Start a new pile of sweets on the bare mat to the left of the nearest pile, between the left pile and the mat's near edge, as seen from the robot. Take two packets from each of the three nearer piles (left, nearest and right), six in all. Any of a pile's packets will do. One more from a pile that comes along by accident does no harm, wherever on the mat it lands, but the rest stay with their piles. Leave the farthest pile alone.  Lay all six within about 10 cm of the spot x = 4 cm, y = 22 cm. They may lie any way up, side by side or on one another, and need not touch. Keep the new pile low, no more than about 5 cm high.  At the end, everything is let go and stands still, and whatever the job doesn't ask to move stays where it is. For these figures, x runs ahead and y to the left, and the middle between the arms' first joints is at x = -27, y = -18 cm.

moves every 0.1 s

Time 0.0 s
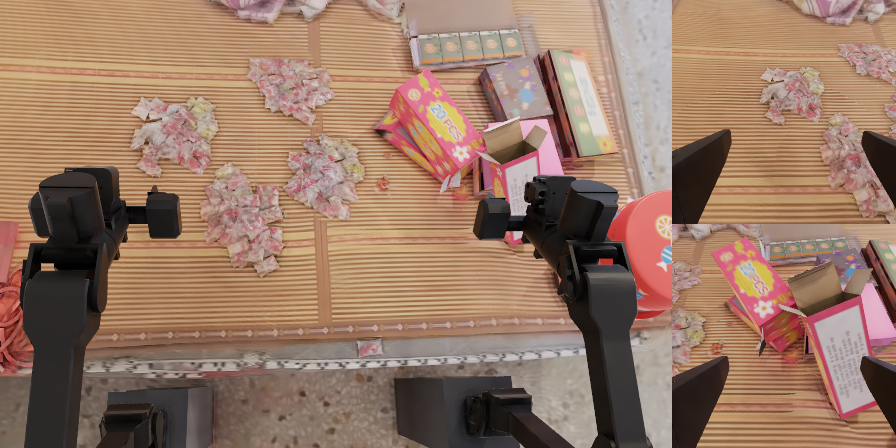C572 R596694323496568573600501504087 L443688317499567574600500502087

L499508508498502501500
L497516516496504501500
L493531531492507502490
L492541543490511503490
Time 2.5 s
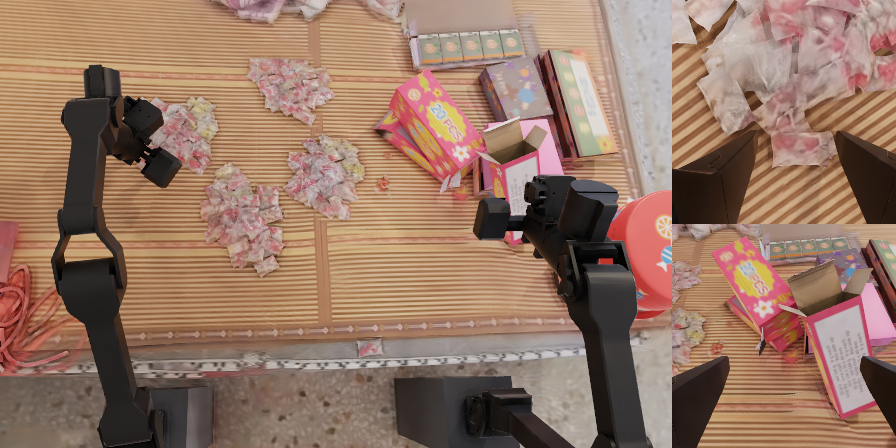C572 R596694323496568573600501504087 L435747355515597517583497444051

L501499496
L502500495
L502500495
L502500496
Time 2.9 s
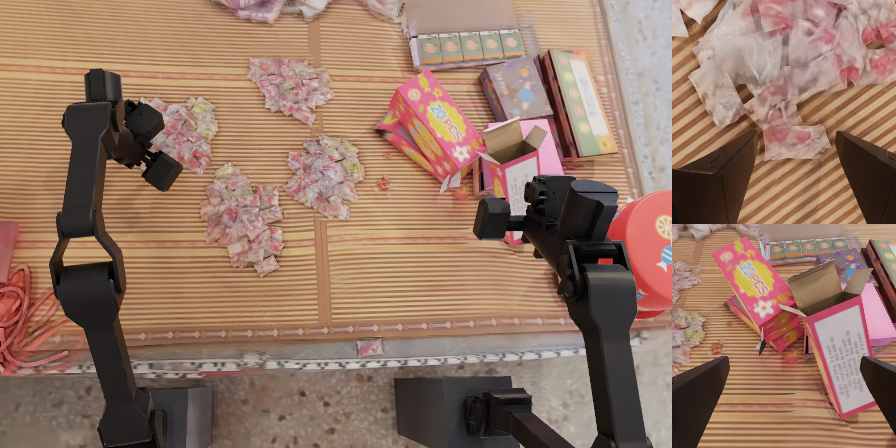C572 R596694323496568573600501504087 L435747354515597517582497444051

L502500496
L501501498
L500503499
L500505500
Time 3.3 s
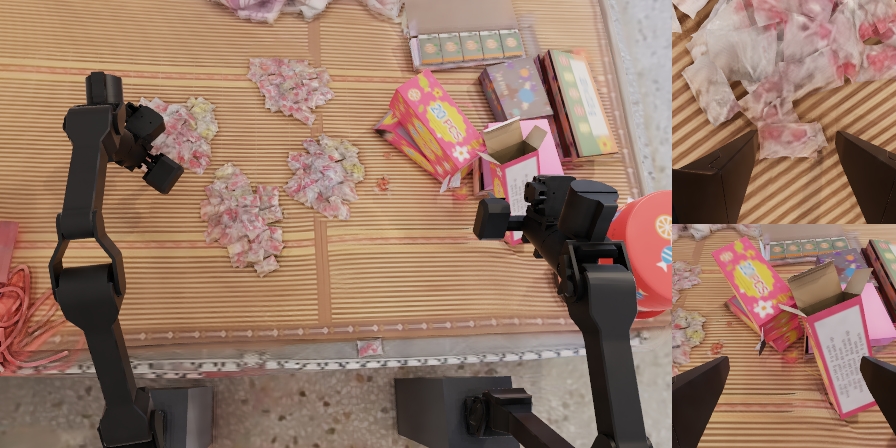C572 R596694323496568573600501504087 L436747353515597517582498443051

L500505500
L500504500
L500504500
L500505500
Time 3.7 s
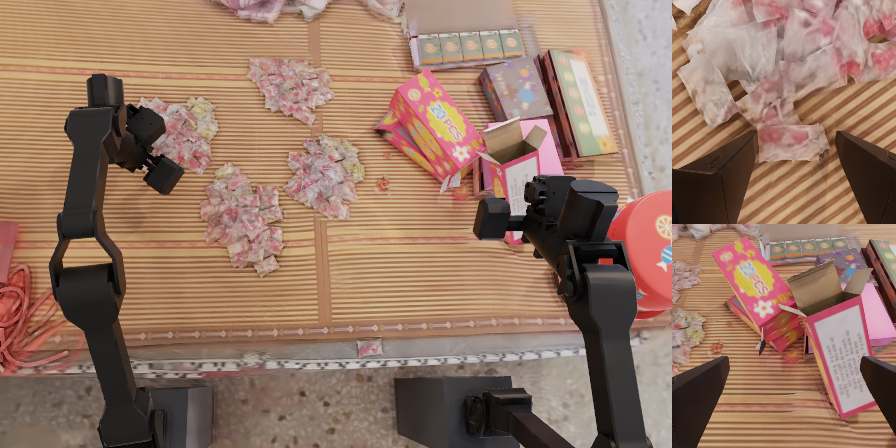C572 R596694323496568573600501504087 L436749353515597517582498443051

L500505500
L500505499
L501504500
L500504499
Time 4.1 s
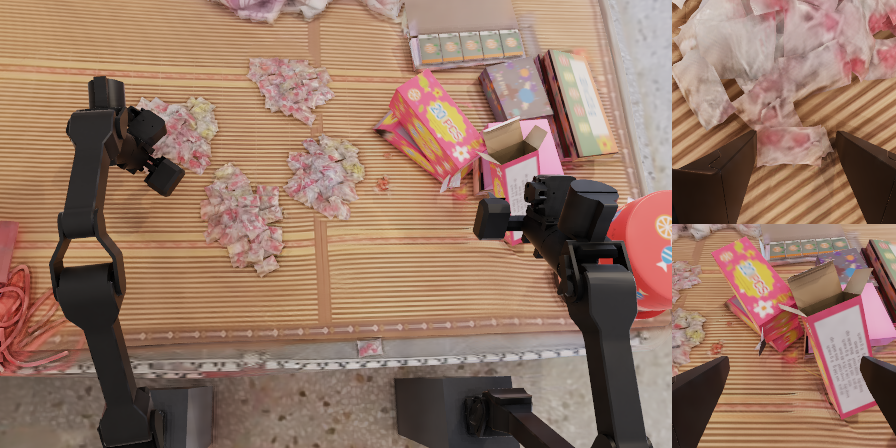C572 R596694323496568573600501504087 L436750353515597517582498443051

L500504499
L500505498
L499505498
L500500500
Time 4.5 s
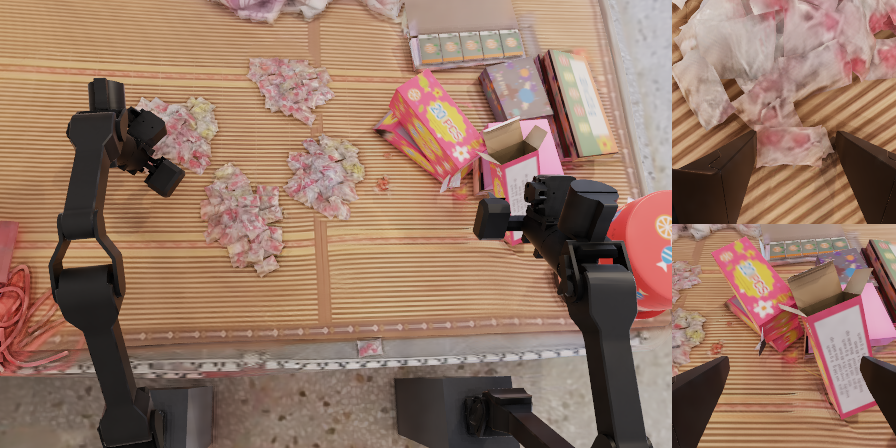C572 R596694323496568573600501504087 L436751353515597518582498443051

L500500500500500500500
hold
L499502499
L500503499499500500495
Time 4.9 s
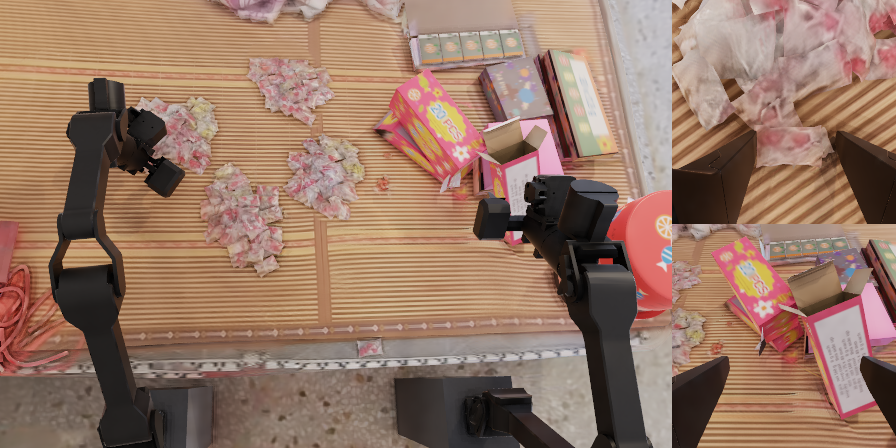C572 R596694323496568573600501504087 L436751353515597519583498444050

L501502500500500500495
L500502500500500500494
L501501499500500500494
L500501500500500500494
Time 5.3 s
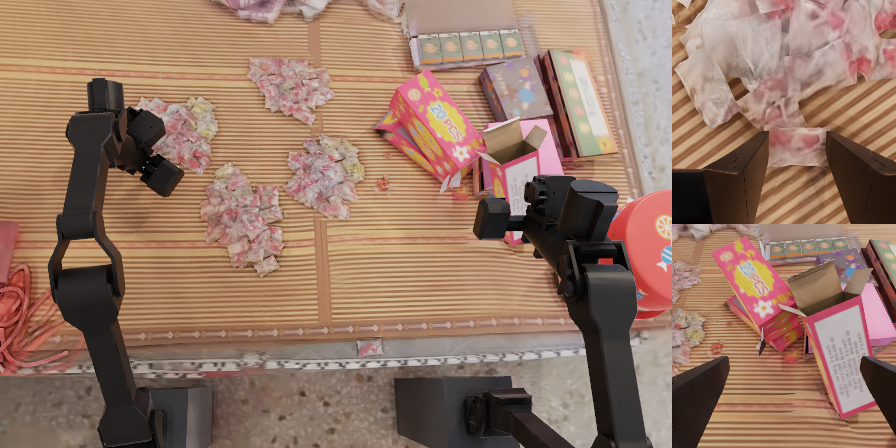C572 R596694323496568573600501504087 L435751353514597519583499444036

L502502499499500500494
L501501499499500500494
L501501499500500500494
L499500500500500500494
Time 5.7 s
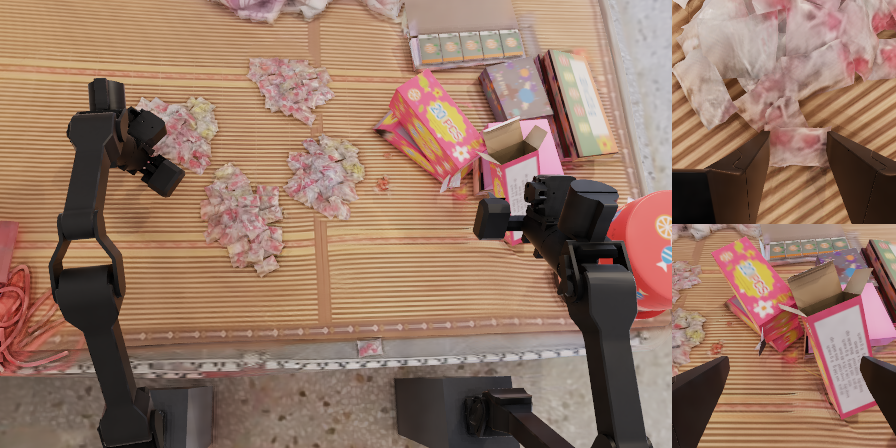C572 R596694323496568573600501504087 L435751353514597519583499444034

L499498499499500500495
L500493500500500500507
L500489500
L499484498
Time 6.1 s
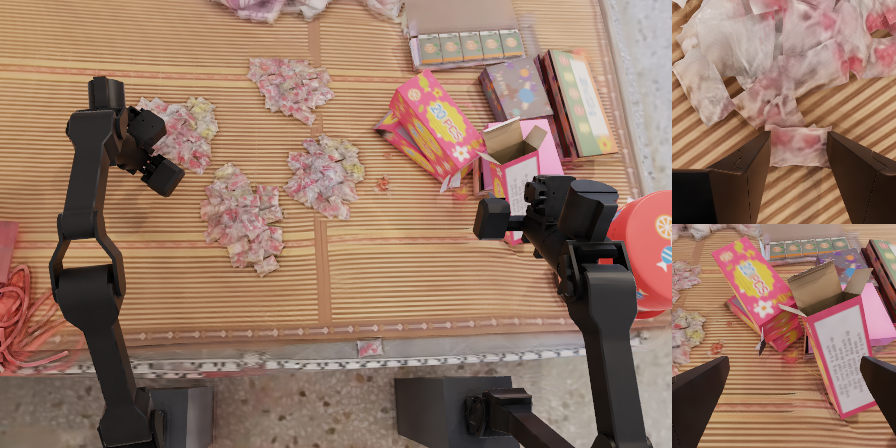C572 R596694323496568573600501504087 L436749352514597518583498444033

L497479497
L496481493
L495483490
L497491492
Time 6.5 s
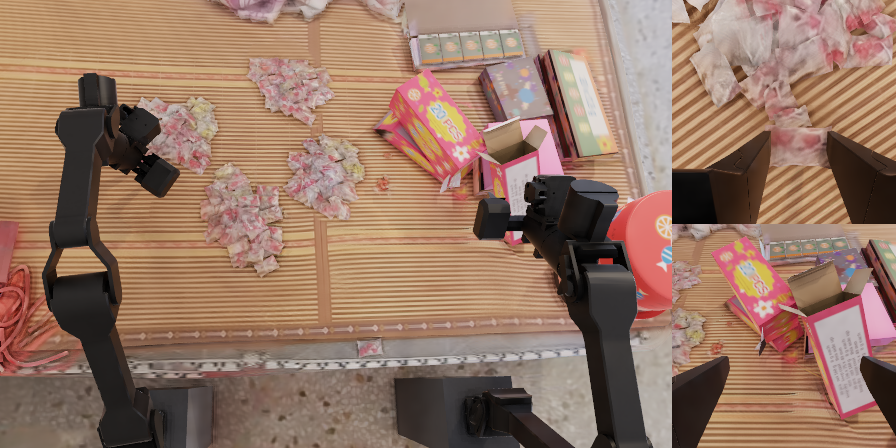C572 R596694323496568573600501504087 L434742349514597518583498444033

L499496497
hold
L499497501
L500498501
L499497501
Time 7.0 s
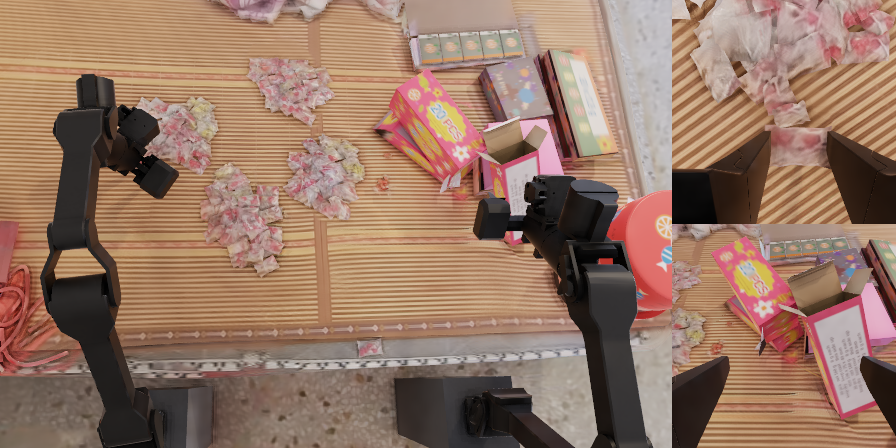C572 R596694323496568573600501504087 L434742349514597518583498444033

hold
hold
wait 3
L495501491
L491501482500498499500
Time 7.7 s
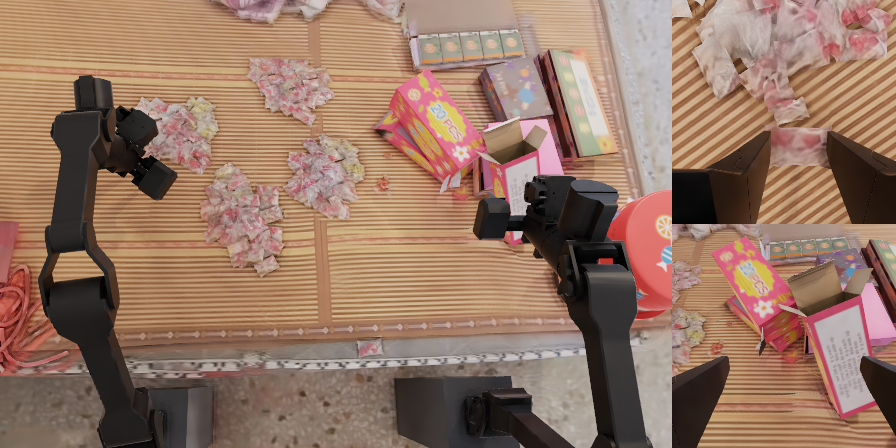C572 R596694323496568573600501504087 L433742347514597519583498444033

L482502463499496500500
L476502450499495500500
L472502441499493500500
L471503439500493500500
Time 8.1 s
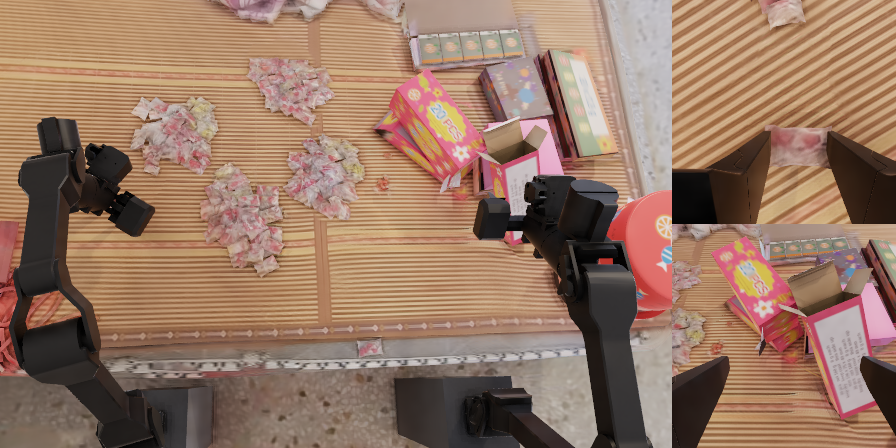C572 R596694323496568573600501504087 L424741327513597519587498451033

L472503440500493500500
L473503442500493500500
L478507453500493500500
L483513462499494500500
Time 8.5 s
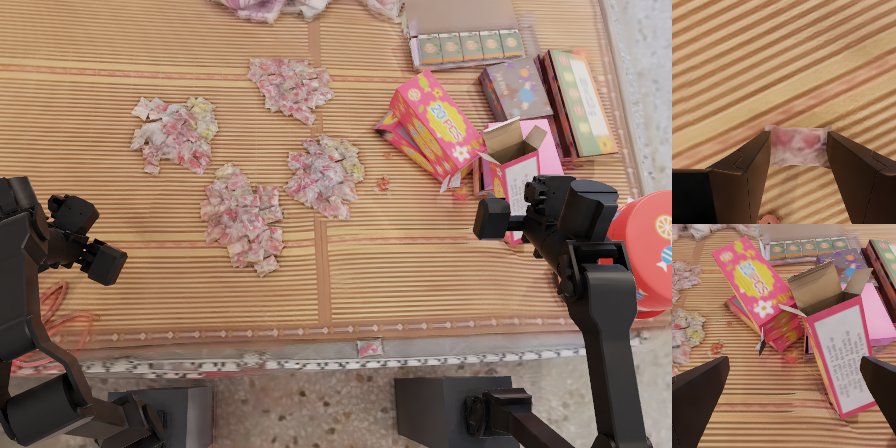C572 R596694323496568573600501504087 L414743306512597521592498460033

L492515480499496500500
L496515491500497500500
L499509498500499500514
L500506498500499500514
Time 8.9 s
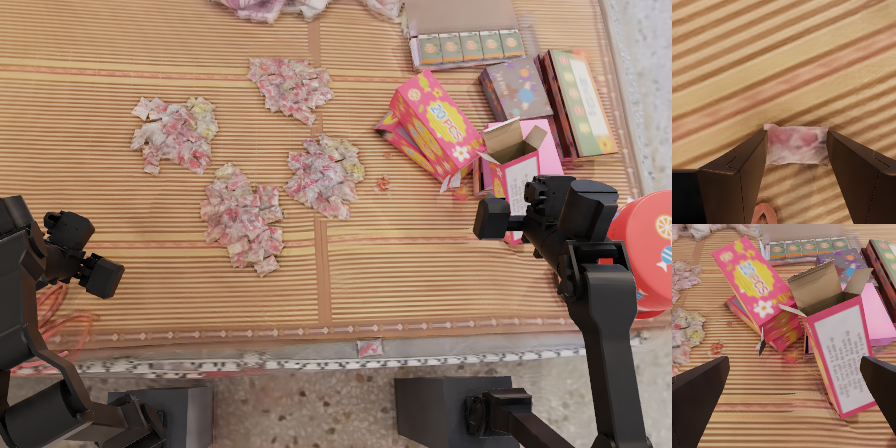C572 R596694323496568573600501504087 L413747302511597521593498463044

L501502500500500500508
L501502499
hold
hold
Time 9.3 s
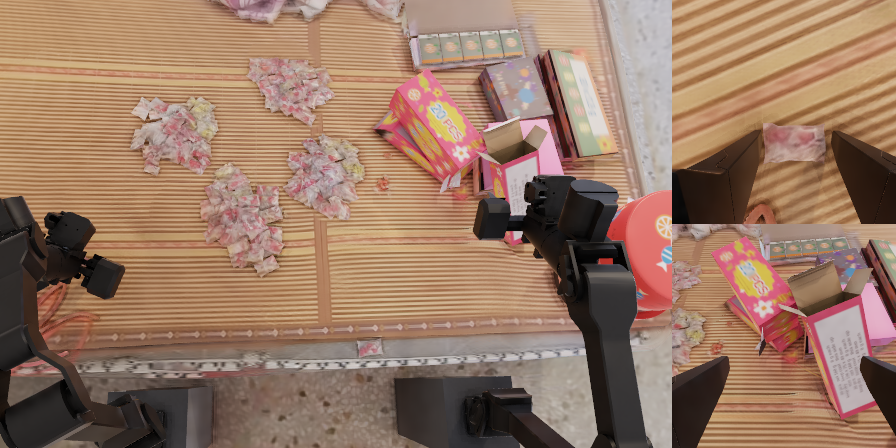C572 R596694323496568573600501504087 L413748302511597521593498463046

hold
L503491505499499500500
L505482510
L516483532498497500500
L525489551498495501500
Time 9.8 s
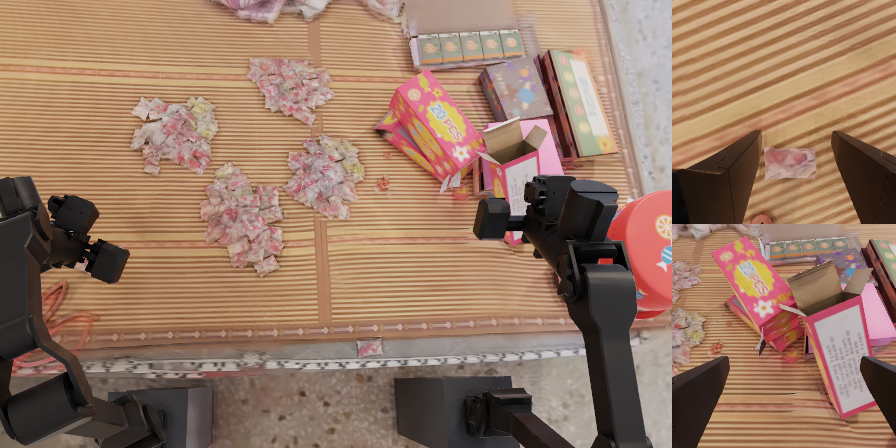C572 R596694323496568573600501504087 L417743310510598519594497465046

L531495563497493501500
L531499563497493501500
L531501562496493501495
L530500562496493501495
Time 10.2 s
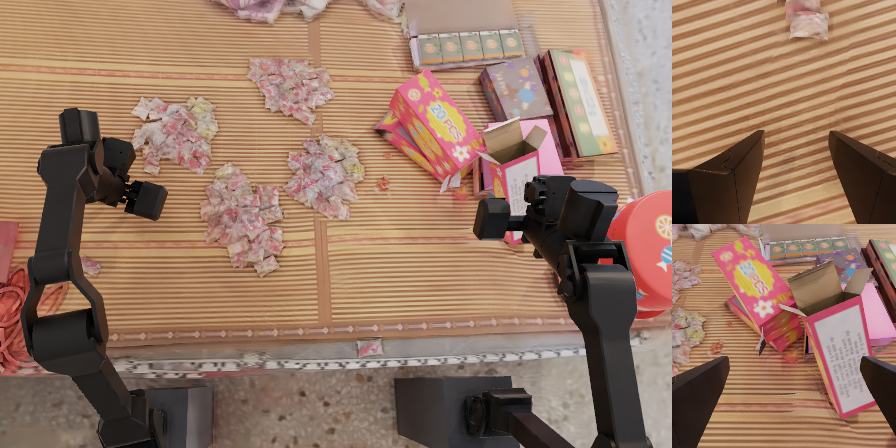C572 R596694323496568573600501504087 L429743336506599515597498474040

L526501552497494501500
L520502543498494501500
L512509526498495501500
L507512514499497501500
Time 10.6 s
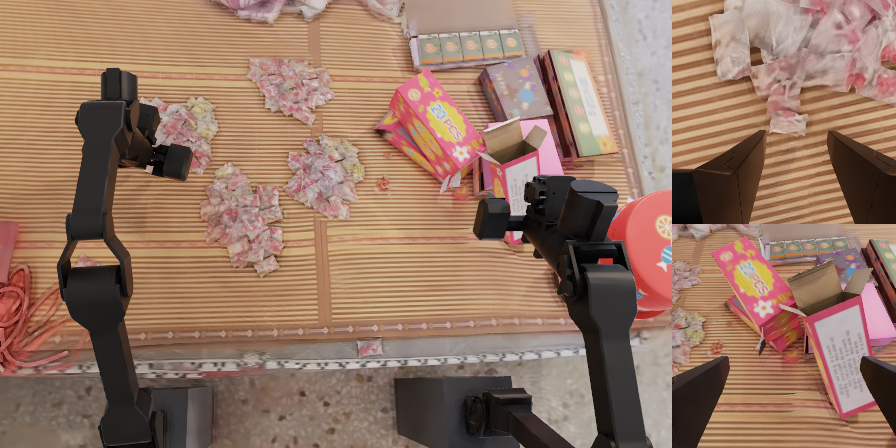C572 R596694323496568573600501504087 L437745351504599512598499481040

L502509504
L500503502
hold
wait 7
L500501501500502500500
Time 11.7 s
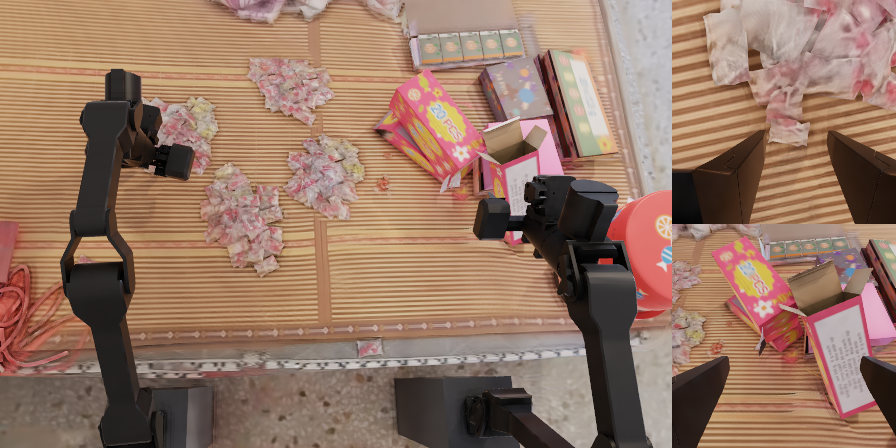C572 R596694323496568573600501504087 L437747351503599512598499481040

L499503501499505500500
L498504501499506500500
L497503502500506500500
L498503502500504500500
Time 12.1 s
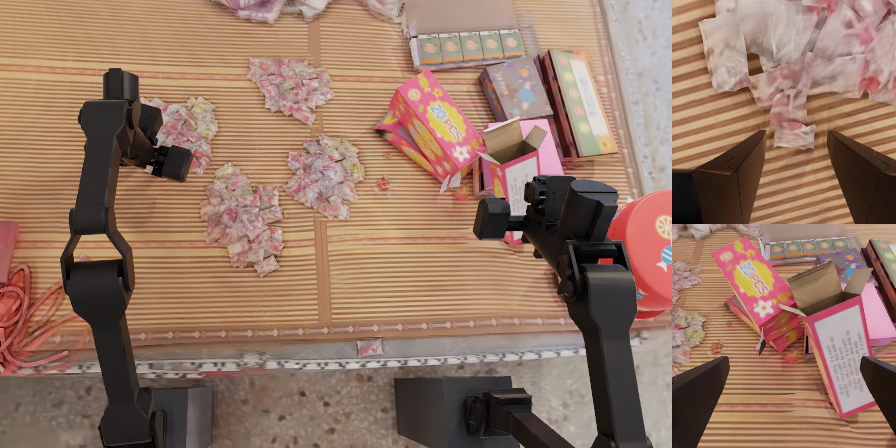C572 R596694323496568573600501504087 L436748352504599511597499474040

L500504501
L500504500
L499504500
L500504499
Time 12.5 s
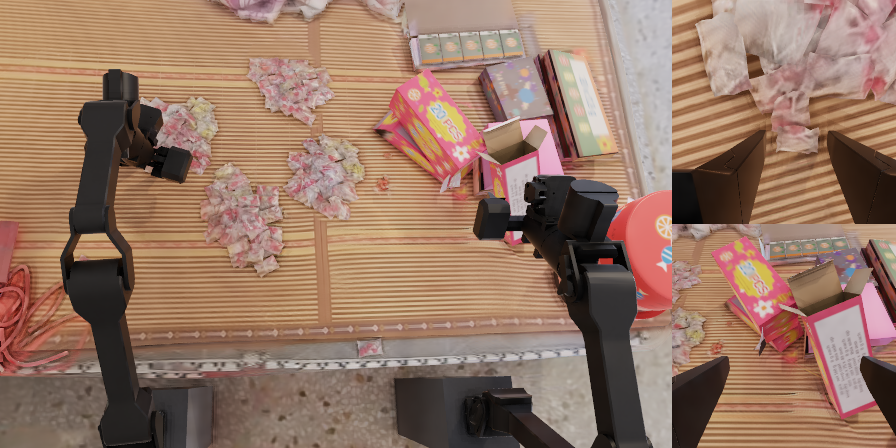C572 R596694323496568573600501504087 L436749352504599511596499473040

L500505499
L500506500
L500505500
L500504500
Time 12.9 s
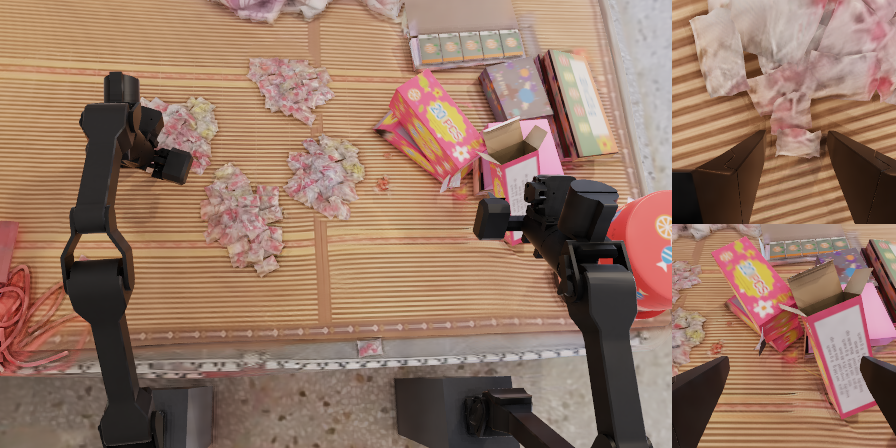C572 R596694323496568573600501504087 L436751352504599511596499473040

L500505499
L500500500
L500500500
hold
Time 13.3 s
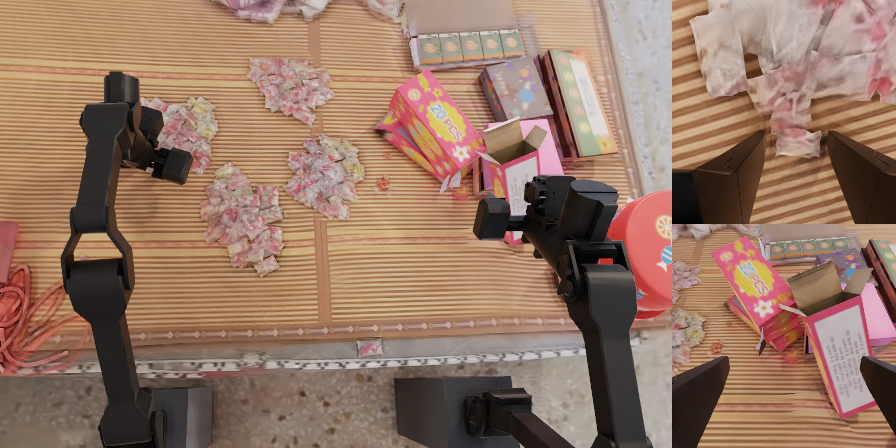C572 R596694323496568573600501504087 L436751352504599511596499473040

hold
L500503500501500500495
L500503500501500500495
L500502500500500500494
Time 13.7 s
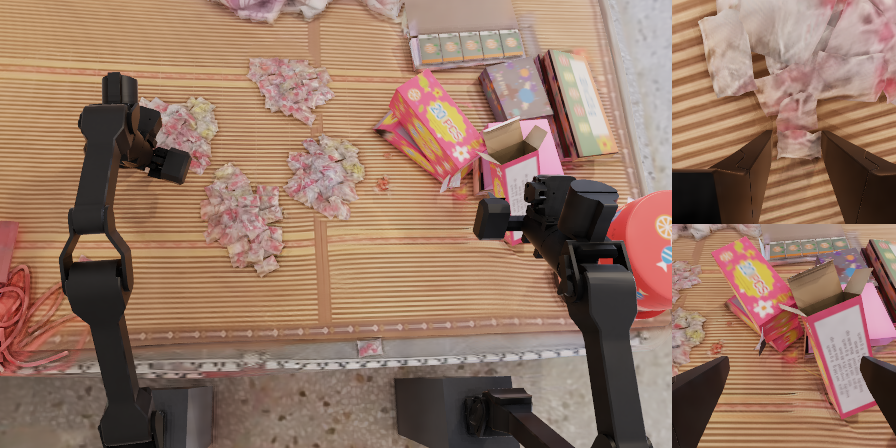C572 R596694323496568573600501504087 L435751352503599512596500474033

L502501499499500500494
L500502499499500500494
L502501499500501500494
L501502499500500499494
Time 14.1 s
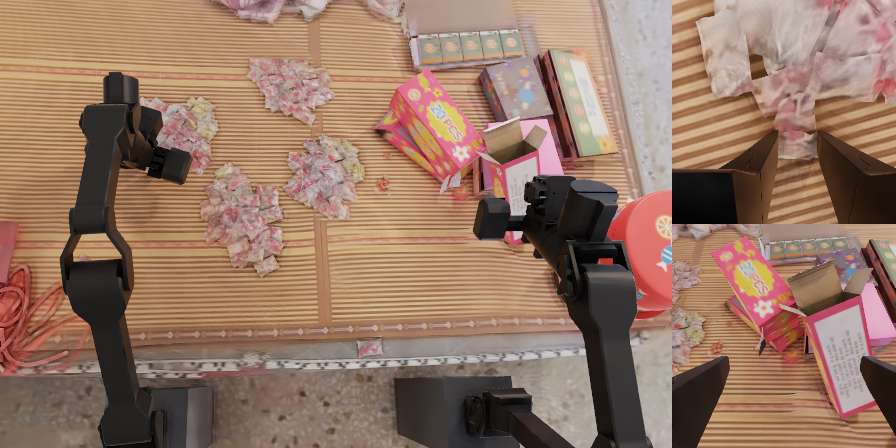C572 R596694323496568573600501504087 L435751352503599512596500474023

L501502500500500500494
L501500499499500500494
L500498499499500500495
L501494499500500500495
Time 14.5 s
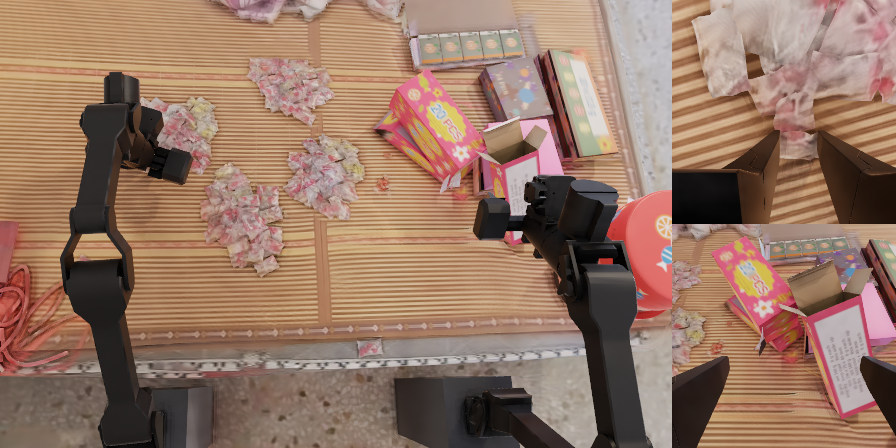C572 R596694323496568573600501504087 L436751352503599511596500473022

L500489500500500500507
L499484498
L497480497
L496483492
